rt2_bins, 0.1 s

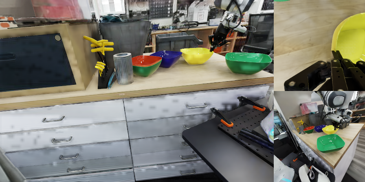R 545 -257 87, 17 31 -93, 45 82 36, 2. Camera -102 584 311, 82 -33 -47, -41 -91 -8

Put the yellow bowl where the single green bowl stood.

0 127 128 134 128 128 135 255
